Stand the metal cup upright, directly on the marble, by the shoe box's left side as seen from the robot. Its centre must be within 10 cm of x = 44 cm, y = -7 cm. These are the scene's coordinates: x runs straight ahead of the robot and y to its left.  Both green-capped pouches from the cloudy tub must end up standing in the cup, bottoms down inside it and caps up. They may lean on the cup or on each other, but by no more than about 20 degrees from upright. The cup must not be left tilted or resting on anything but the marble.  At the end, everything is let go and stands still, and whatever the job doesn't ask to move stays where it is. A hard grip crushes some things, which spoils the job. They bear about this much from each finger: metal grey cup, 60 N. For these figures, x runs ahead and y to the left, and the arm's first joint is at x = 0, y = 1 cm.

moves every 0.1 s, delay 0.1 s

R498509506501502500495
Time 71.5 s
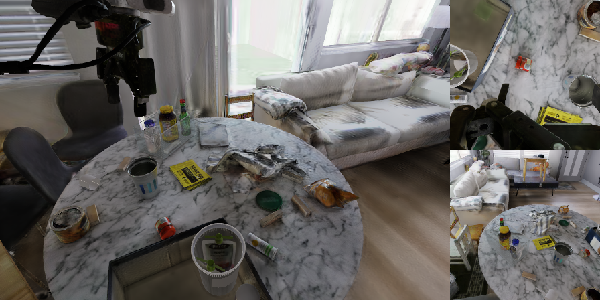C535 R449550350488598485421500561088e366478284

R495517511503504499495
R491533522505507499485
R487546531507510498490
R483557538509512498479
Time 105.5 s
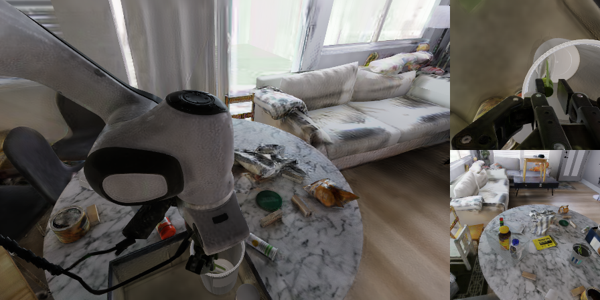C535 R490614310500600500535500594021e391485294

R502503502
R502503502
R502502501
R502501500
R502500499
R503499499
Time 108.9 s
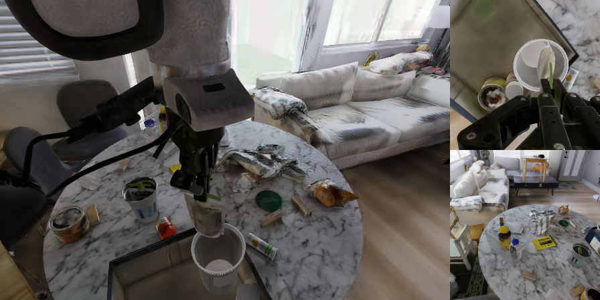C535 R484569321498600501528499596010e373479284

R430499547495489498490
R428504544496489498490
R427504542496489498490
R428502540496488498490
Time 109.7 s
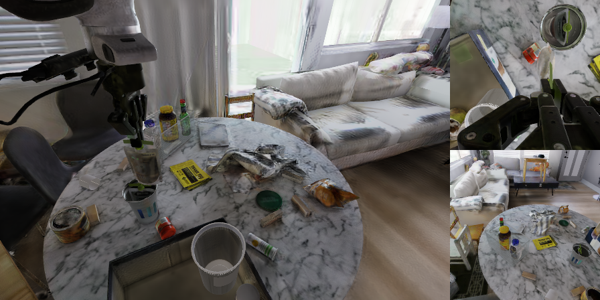C535 R445568354497600496503505600010e359477280

R466526514499501497490
R481528506500502497490
R493521501502503497490
R499514499502503496490
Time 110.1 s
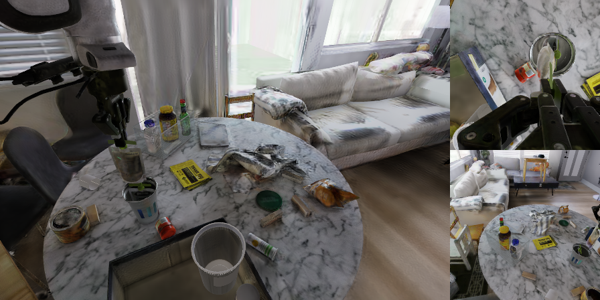C535 R437574358497600493501507600010e357477280

R500508501502503496490
R501505501502503496490
R501505501502503496490
R501505501502503496490
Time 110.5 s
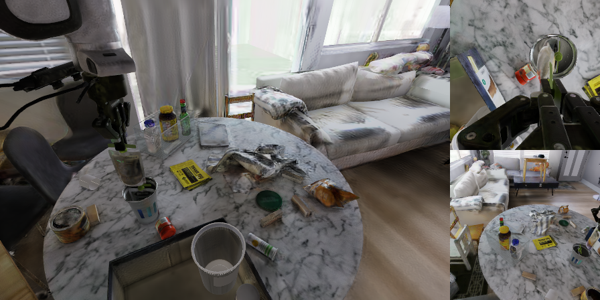C535 R437575358497600493502507600010e357477280

R500504500502502497490
R499502498
R499499497
R500498497
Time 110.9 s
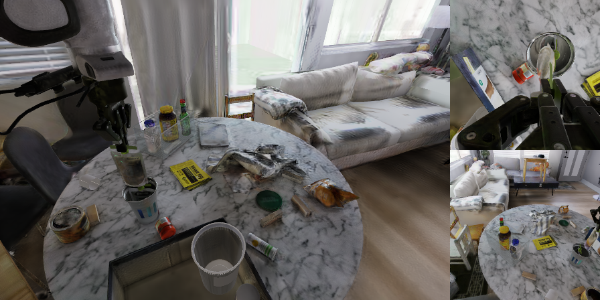C535 R437577358499600495504505600010e356477279

R501498498
hold
hold
hold
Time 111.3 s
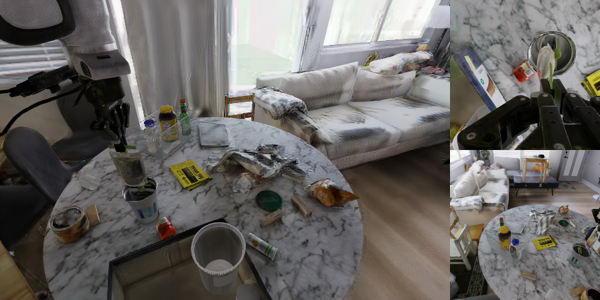C535 R437576358500600495504505600010e355477278

R501501501
R501501501
R501501501
R501501501
R501501501
R501501501
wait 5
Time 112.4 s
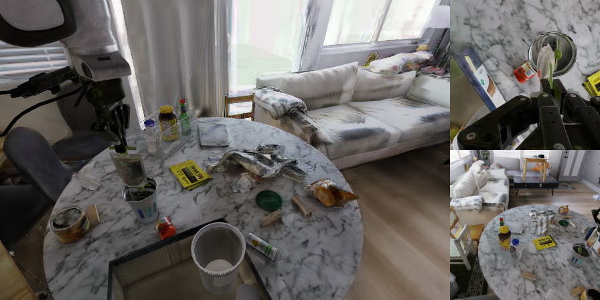C535 R437577358500600495504505600010e356477278

hold
R500503502
R499507502
R498515502
R498521501
R497530500
R497535499
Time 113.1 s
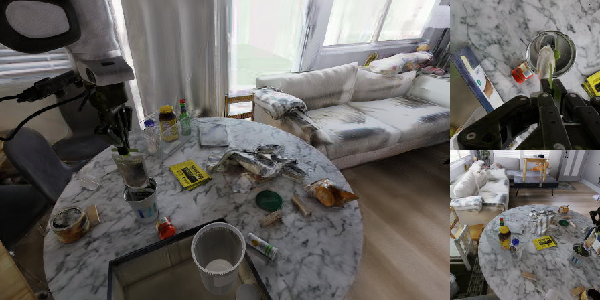C535 R437580359500600495504505600010e357477279

R496540498
R496542497
R496543497
R496543497
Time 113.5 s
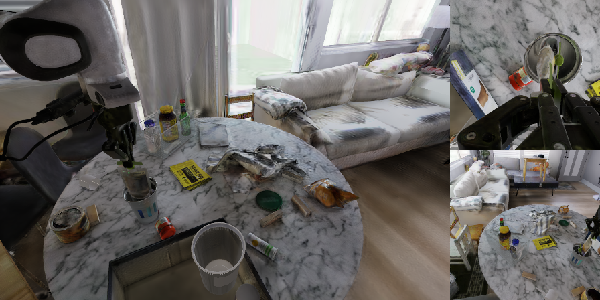C535 R437592359500600495503505600010e361477283

R497541497
R497538497
R497532497
R497528497
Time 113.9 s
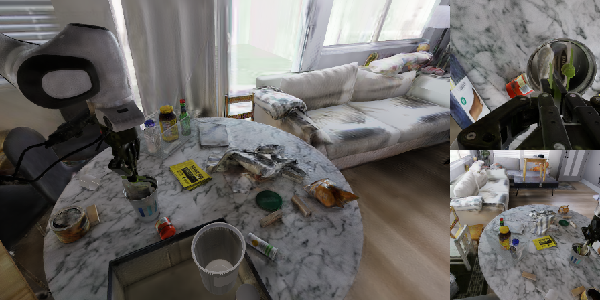C535 R437604359499600495503505600010e365478288

R497521497
R497518496
R496514495
R496511494
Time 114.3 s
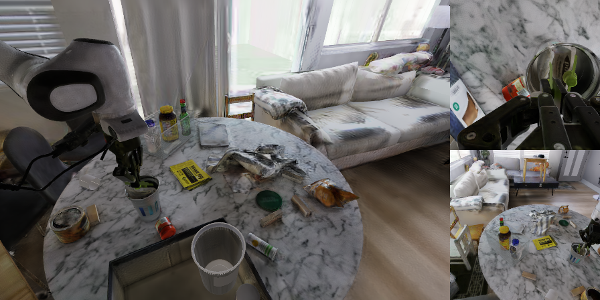C535 R437608360500600495502505600010e367478290

R495509494
R495508494
R495507494
R495507494
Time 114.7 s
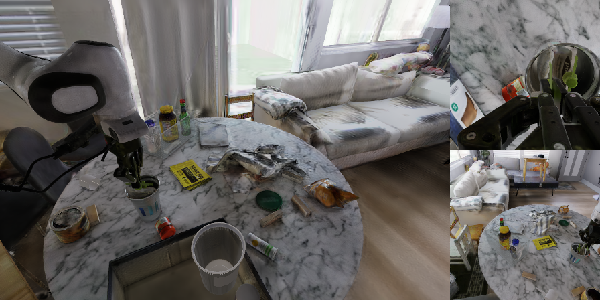C535 R437608360500600496503504600010e368478290

R495507494
R496505494
R497504496
R499501498
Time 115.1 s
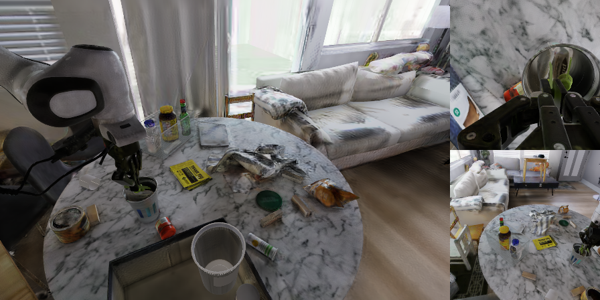C535 R436610358500600495504505600010e368478290

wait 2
R501498500
R501498500
R501498500
R501498500
R501498500
R501498500
R501498500
R501498500
R501498500
R500498500
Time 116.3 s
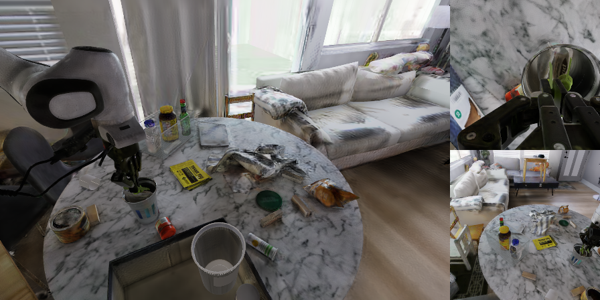C535 R436610358500600495504505600010e368478290

R500498501
R500498501
R500498501
R500498501500500500514
R500498501500500500512
R500498501500500500512
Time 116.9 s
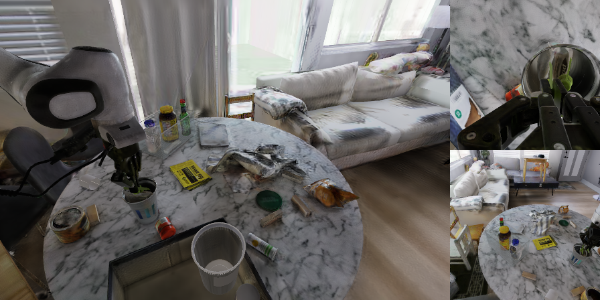C535 R436610358500600495504505600018e367478290

hold
hold
hold
hold
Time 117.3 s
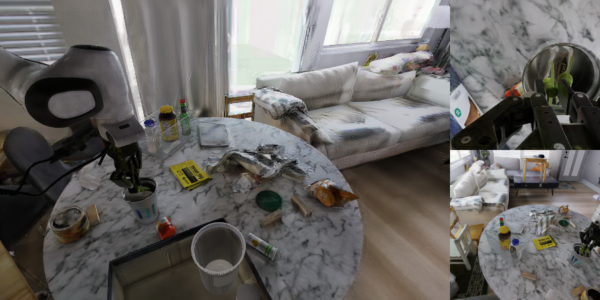C535 R436610358500600495504505600022e367478290

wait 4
R500491499
R500481499
R500464500500500500521
R500449500500500500521
R499442500500500500540
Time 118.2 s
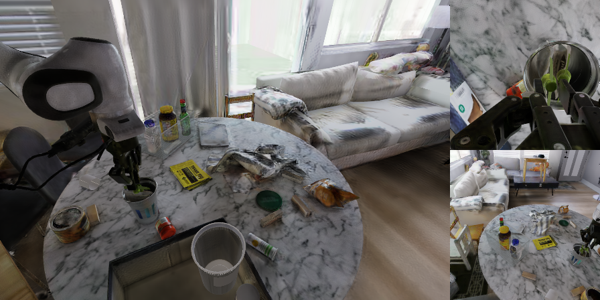C535 R437603358500600494504506600034e364478287

R498441500501500500540
R498452500501499500540
R498464500501499500536
R497480500500499501527
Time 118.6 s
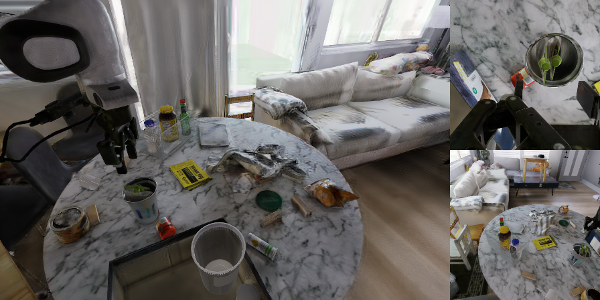C535 R437588358500600495505505600066e359477282

R498492500500499501517
R498499501500499501508
R499501501
R499501501
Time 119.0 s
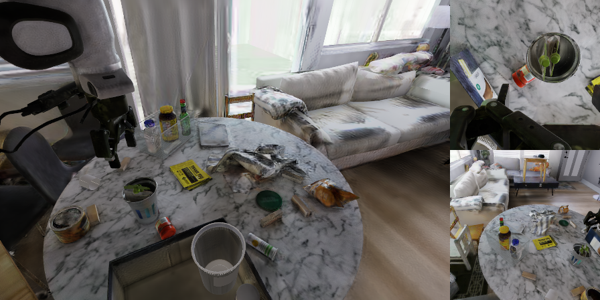C535 R436585358501600494504505600089e357477280

R499501501
R499501502
R499501502
R499501502
R499501502
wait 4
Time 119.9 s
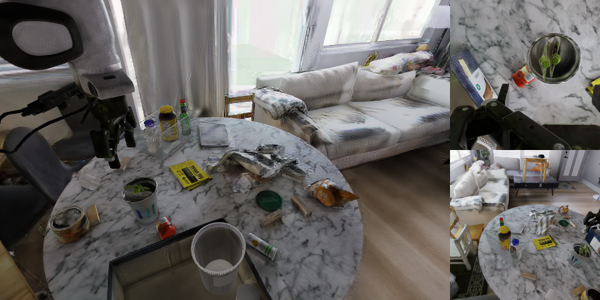C535 R436585358500600494504506600089e358477280

hold
hold
hold
hold
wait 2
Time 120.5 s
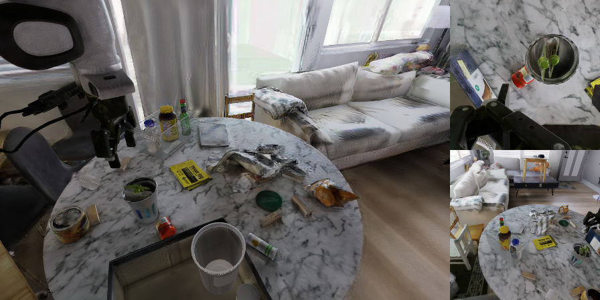C535 R436585358500600495504505600089e358477280

hold
hold
hold
hold
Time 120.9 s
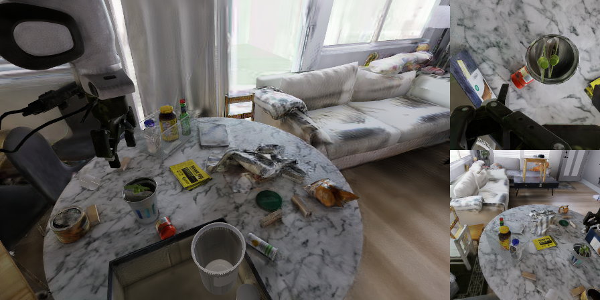C535 R436585358500600495504505600089e358477280

hold
hold
hold
hold
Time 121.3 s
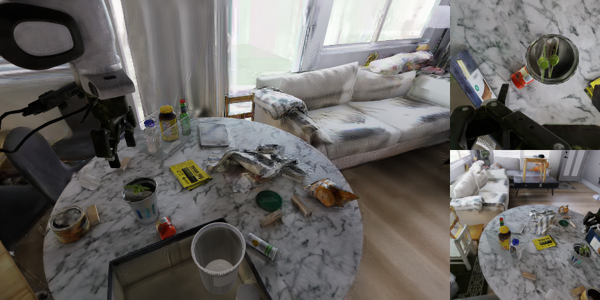C535 R436585358500600495504505600089e358477280

hold
hold
hold
